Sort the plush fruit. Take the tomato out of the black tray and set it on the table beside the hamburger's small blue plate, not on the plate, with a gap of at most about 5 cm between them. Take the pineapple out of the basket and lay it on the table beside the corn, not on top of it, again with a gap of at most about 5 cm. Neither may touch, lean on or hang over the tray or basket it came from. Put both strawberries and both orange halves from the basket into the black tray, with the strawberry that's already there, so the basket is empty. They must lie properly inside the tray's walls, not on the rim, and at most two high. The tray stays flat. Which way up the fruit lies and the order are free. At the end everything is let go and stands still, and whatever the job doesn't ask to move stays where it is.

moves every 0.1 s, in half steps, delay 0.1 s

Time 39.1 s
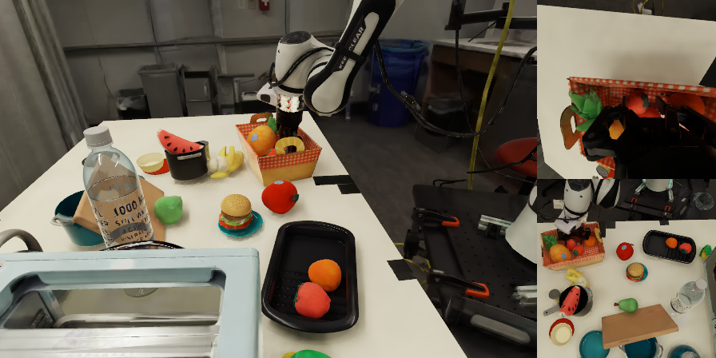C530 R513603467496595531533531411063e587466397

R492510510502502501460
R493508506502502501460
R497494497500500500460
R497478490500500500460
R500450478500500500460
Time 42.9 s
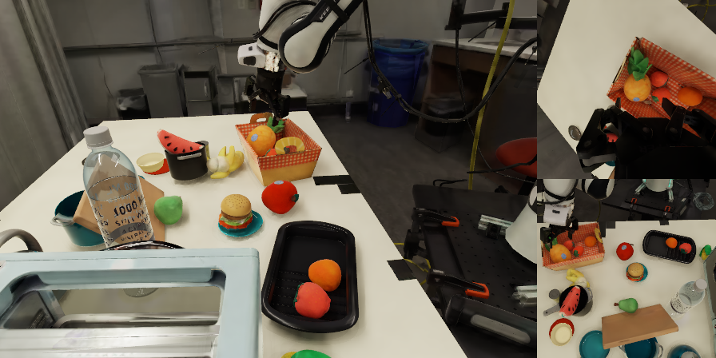C530 R495578470483595528574531440088e593461397

hold
hold
hold
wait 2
R496520509494500498500
R491538516490498498500
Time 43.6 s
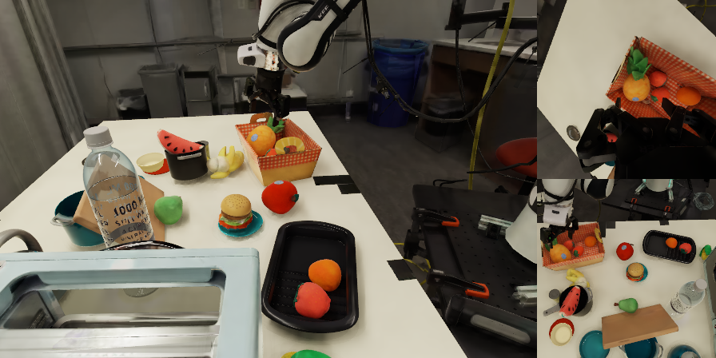C530 R496579470484595526574529440088e593462398

R486562523488498497500
R482578529488496497500
R481584527492498499500
R479582524
R479570520
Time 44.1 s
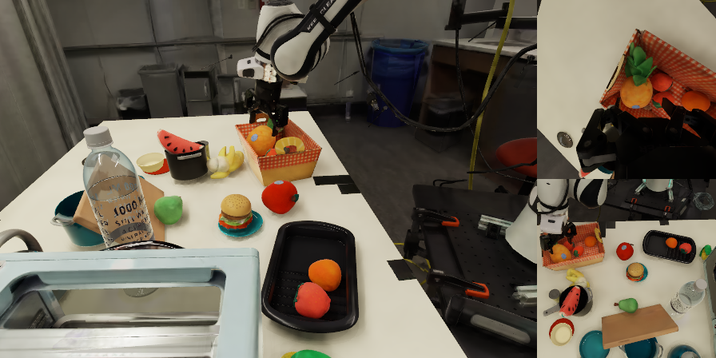C530 R495590473486597520576523439088e589468404

R478560517
R478546517
R483542515
R487536512
R489530511
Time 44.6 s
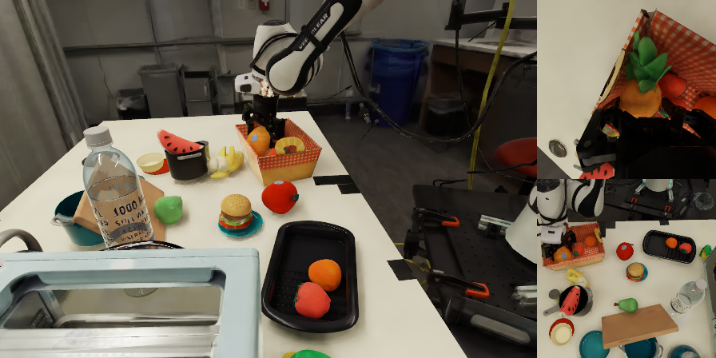C530 R493600475487598518575521438088e585476408

R492520510
R494512509
R495506507506498502460
R495502507506498502460
R498500506506498502460
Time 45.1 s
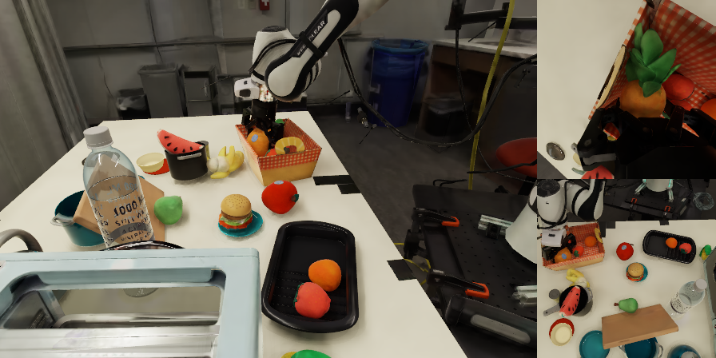C530 R492602475487598517575521438080e584478409

R498502504506498502460
R501502503504498502460
R501502503504498500460
hold
hold
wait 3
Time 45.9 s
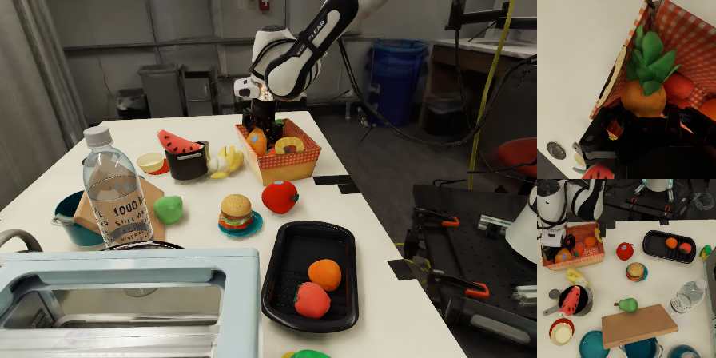C530 R492602475486597518575522438074e584478409

hold
hold
hold
hold
hold
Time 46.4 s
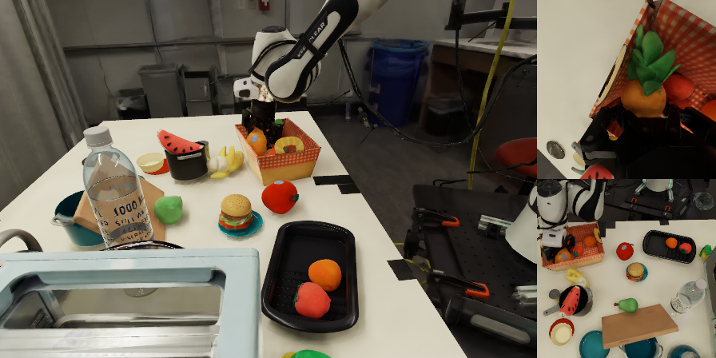C530 R491602476486597519576523440074e584478408

hold
R504490495
R507478492
R512458486
R516436476
R523408464
R530386452
R537372435
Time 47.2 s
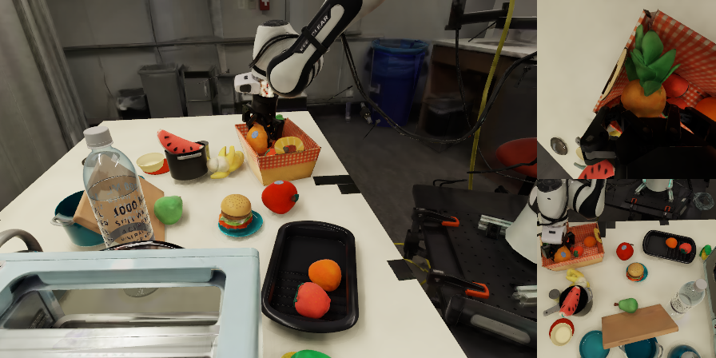C530 R492597475485597520576524440074e586474406

R543366420
R546380415494502498490
R548394414494504498490
R544420425494504498490
R538442438493504497490
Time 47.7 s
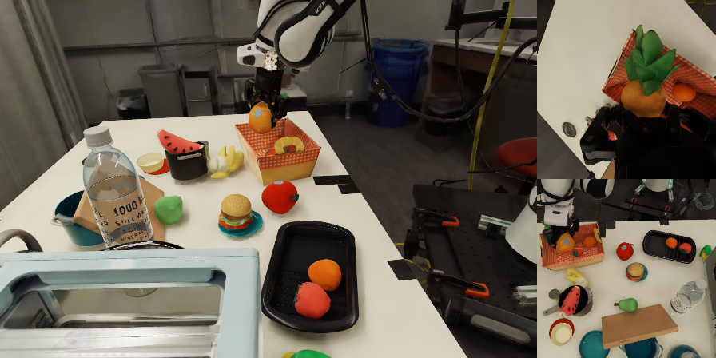C530 R495579467484596522577526441074e593462398

R528462453493504497490
R520474467493504497490
R512482475493504497490
R509484478492504499490
R506482479494504500490
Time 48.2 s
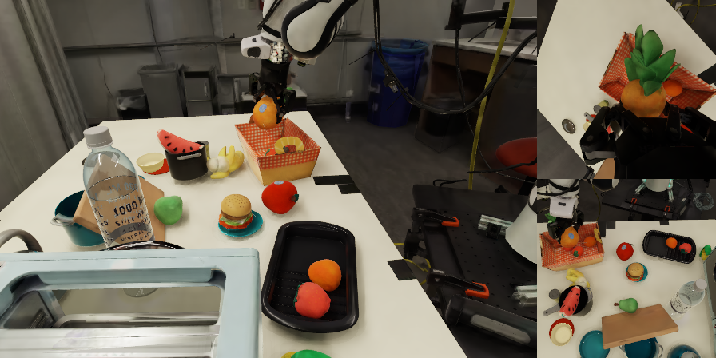C530 R499574462485596522576525441074e598457393

R506482481494502500490
R506482485
R506484490
R506490496
R504498500
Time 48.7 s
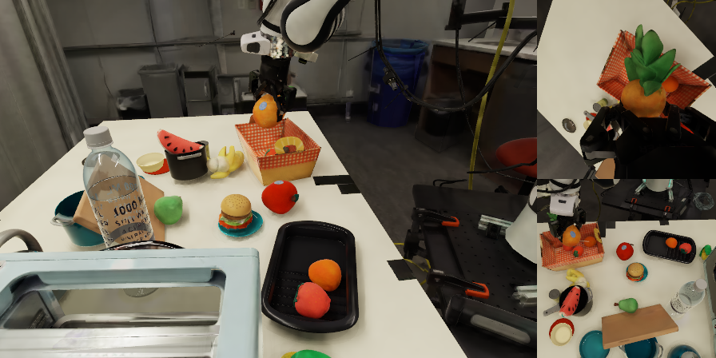C530 R500572459486597520575524439074e599455392

R501504503
R499506502
R497504503
R495502502
R495502502
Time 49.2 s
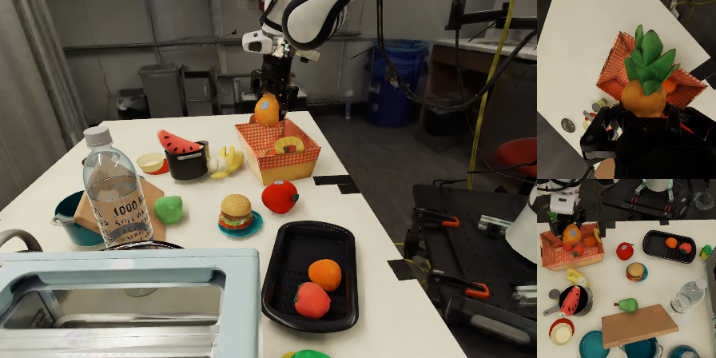C530 R501571459486597519576523439074e600455392

R495502502
R495502502
R495502502
R495502502
R498492484
R499482465
R508462423499502502490
R519442385
R532430347499508502490
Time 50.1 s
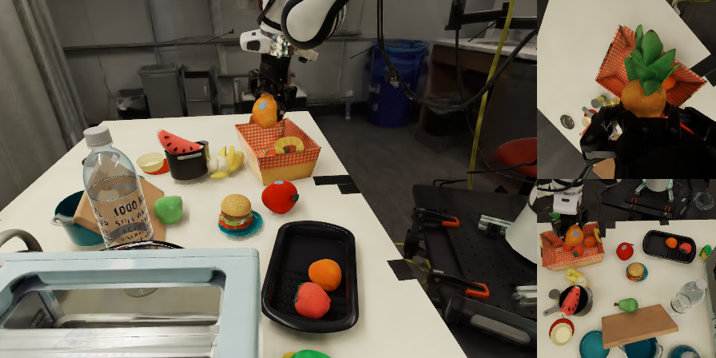C530 R499570454485597518577523440074e601454389

R545424322500512504490
R554432308498516506490
R563440308498518506490
R566452311497520507490
R565460315498522510490
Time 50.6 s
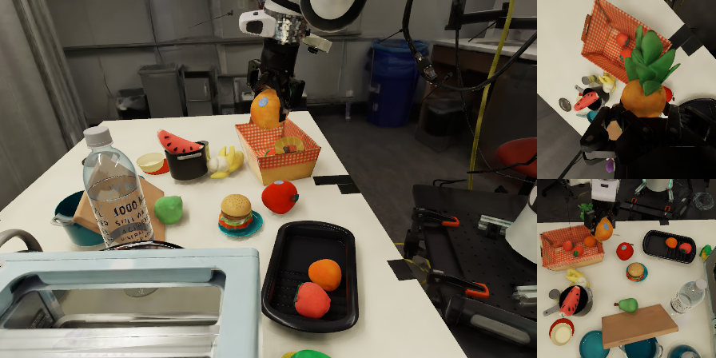C530 R500560425481597516574525438074e611446375

R564470317497524512490
R559476319497524514490
R554484319496524516490
R548490323497524518490
R546500324496526520490
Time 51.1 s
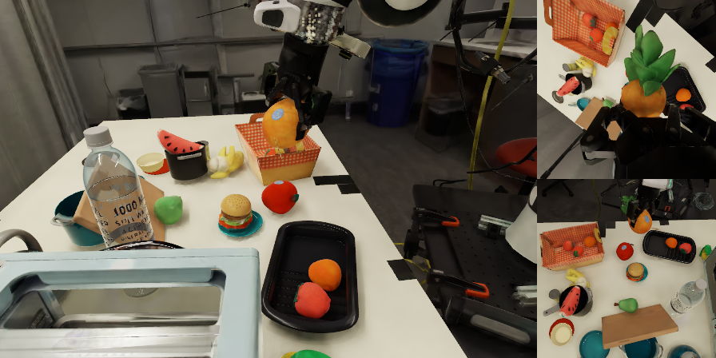C530 R509556386478597514565525429074e627442357

R543506325496526520490
R540514328496526520490
R537520329496524520490
R534528332494524521490
R531536333494522521490
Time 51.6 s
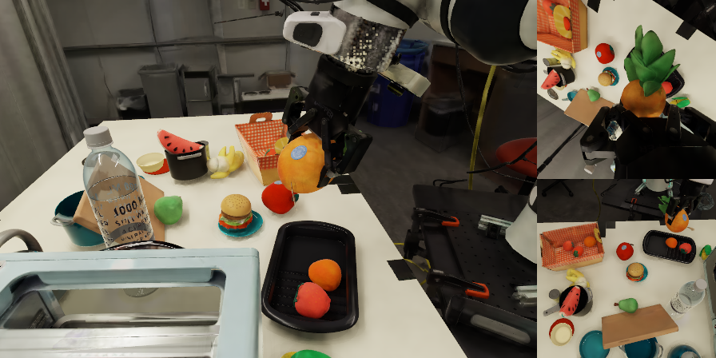C530 R515560351471595514554528421074e636443347

R529546335494522519490
R525554337495520517490
R519564343496518516490
R510570355495516513490
R498552389494512510490
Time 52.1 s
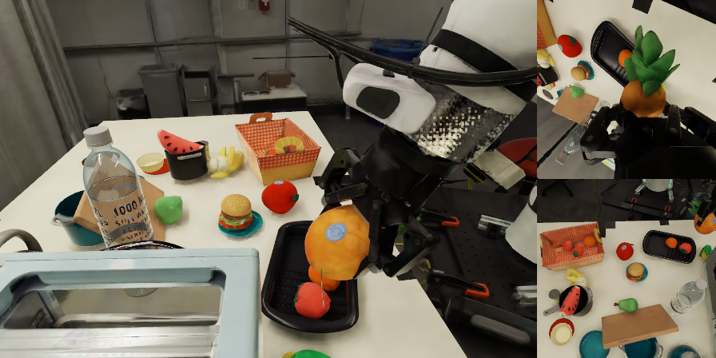C530 R523571320464592516543531415074e636445339

R489544400490510509490
R482528422491508507490
R486538408493506508490
R489528422493506508490
R490544414494504509490
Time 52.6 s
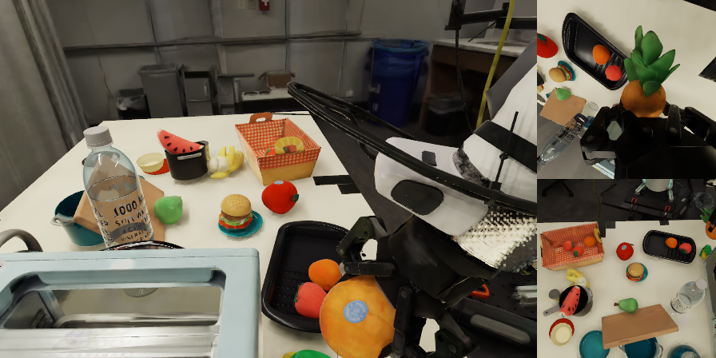C530 R525582305463592516539531413074e629448332

R489556409497504507490
R488568413499504508490
R483574420501504509490
R478570443502504512490
R474566463500504511490
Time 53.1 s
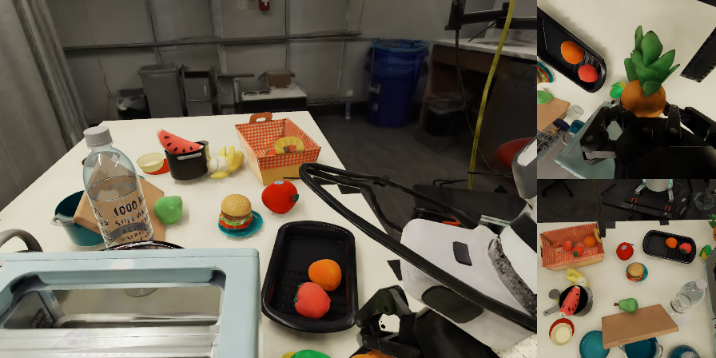C530 R529595290464592514539528412074e624455320

R471548475500504511490
R472534480498504510490
R473512476496502509490
R476500473495502507490
R476494473493502506490
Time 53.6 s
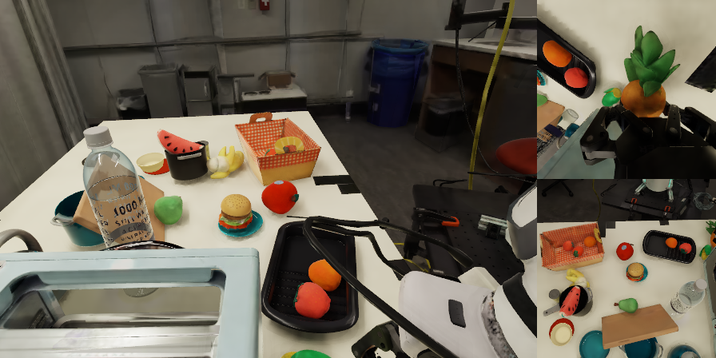C530 R528604290463591517538531413074e622462311

R476494473493502506490
R476494473493502506490
R476494473493502506490
R476494473495502507490
R476494473495502507490
R478494474495502507490
R478494474495502507490
R478494474495502507490
R478494474495502507490
R478494474495502507490
R480494475495502507490
R483496478496500505490
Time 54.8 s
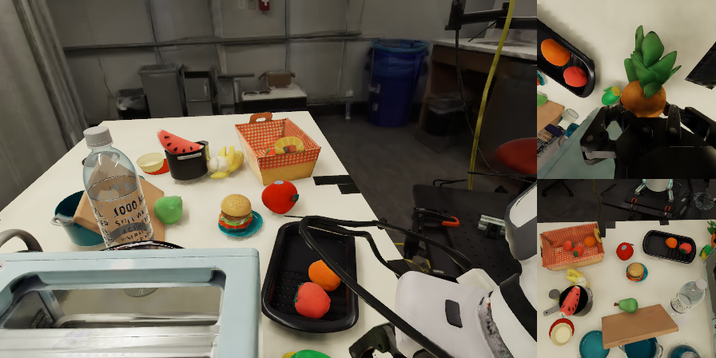C530 R527604288462591516537530412074e622462311

R490498487
R498500495
hold
R503498503
R505498504
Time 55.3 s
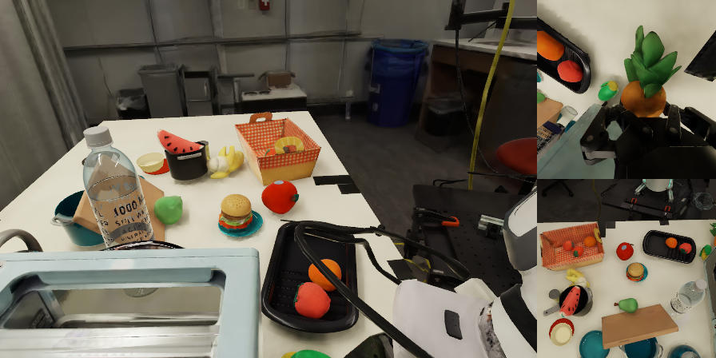C530 R525604286460591515536530412074e621463309

R505496504
R505498504
R505498504
R505498504
R505498504
R505498504
R505496504500500500515
R505496504500500500515
R505494504500500500515
R505494504500500500507
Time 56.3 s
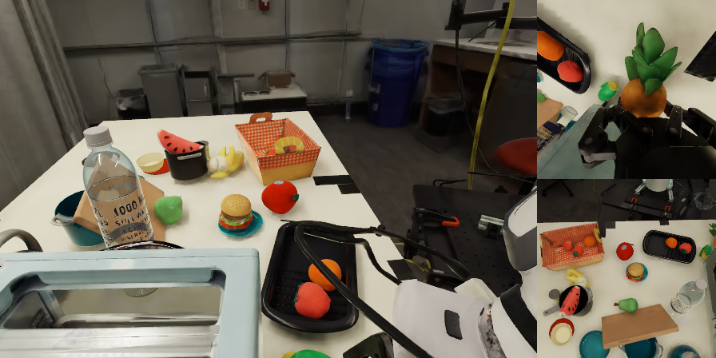C530 R525604286460591515536530412084e622463309

R509474499
R514454497
R525428493
R535410493
R538410513500500494480
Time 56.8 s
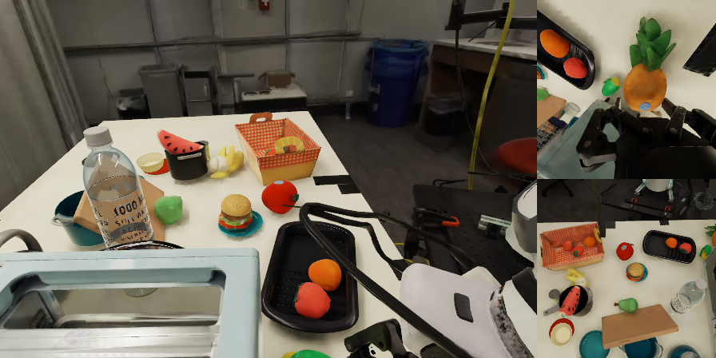C530 R525598286458590514536530412088e625460312

R535418536501500492480
R526422580501498487483
R521446576498498488494
R521452580497498486500
R524468568498496484500
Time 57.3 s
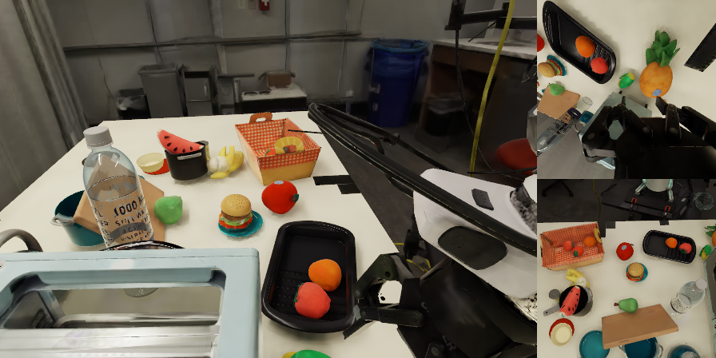C530 R526583293458590514536531412068e631451325

R520466573500492483500
R517468570502490484500
R509454599501486481500
R505440625500484478500
R502424650499480476500
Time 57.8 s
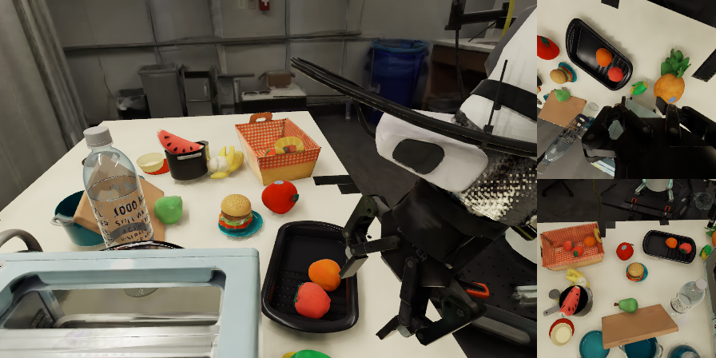C530 R528576308466593511541526412068e631445341

R497414667499478476500
R495406671498476478500
R498408663496476477500
R499412657495476476500
R495416651494476478500
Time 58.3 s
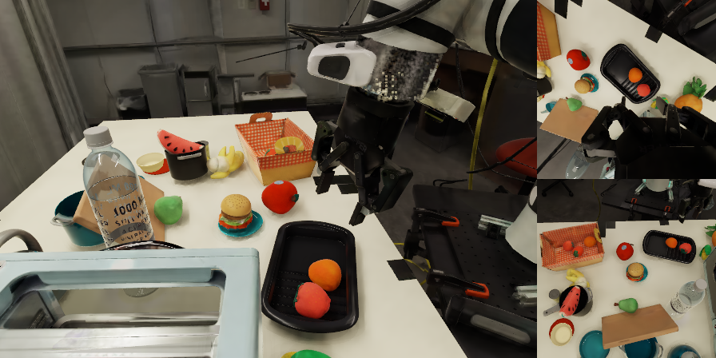C530 R526566344483598508554516417068e638443351

R490420651492478477500
R485426654493480480500
R481432663495482481500
R474442669495484485500
R470452674497486486500
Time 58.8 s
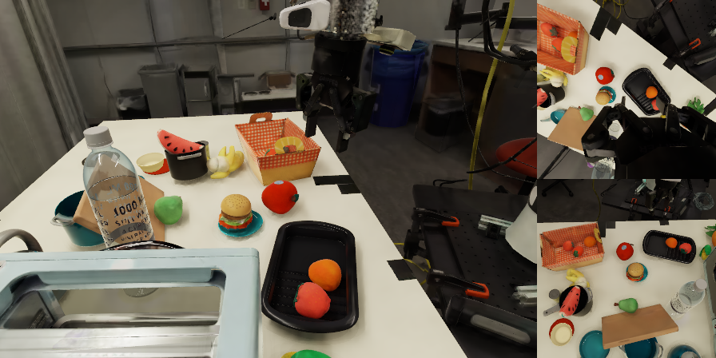C530 R525555375495600504563506423068e637442357

R468462675497488490500
R466468678499490493500
R464476678500492496500
R464482680499494497500
R462492679499494497500
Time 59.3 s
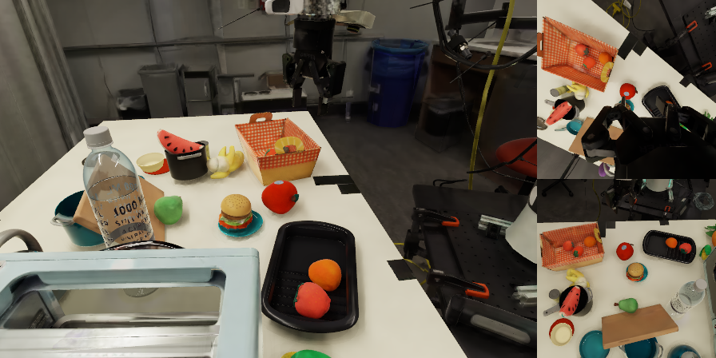C530 R522552409499600503566503425068e626442366

R459502680499494497500
R457516679499494497500
R454528678499494497500
R449546672499494497500
R445560666
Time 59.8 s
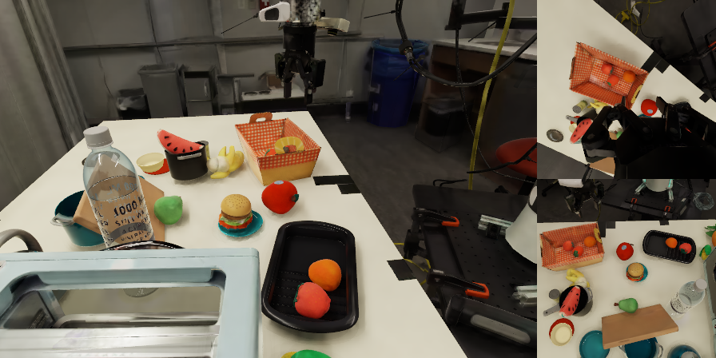C530 R519556439500600503566502425068e612446377

R442576647
R440586631498494504500
R444582600498496506500
R450576575498496506500
R457550547500496506500
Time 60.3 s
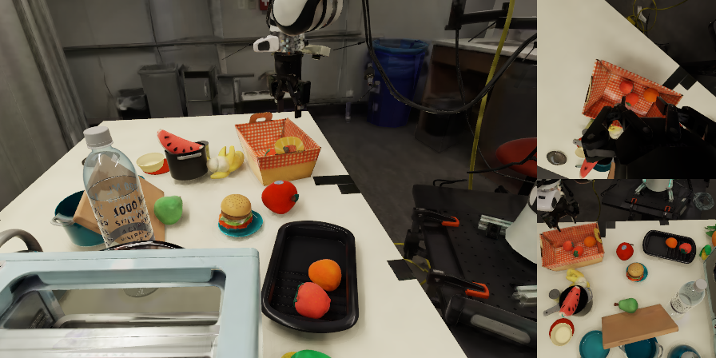C530 R515576467503600503566500425068e594459393

R461530527499496508500
R466502514499496508500
R469482507499496508500
R472470506499496508500
R474468505499496508500
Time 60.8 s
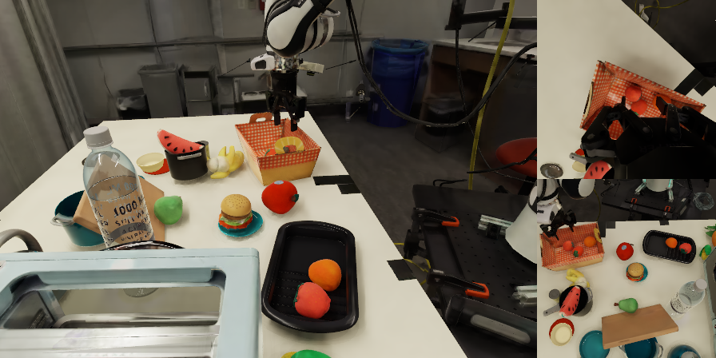C530 R513586471504600502567499425068e589465398

R477470504499496508500
R478472502499498508500
R483476500500498506500
R490482498
R497488497
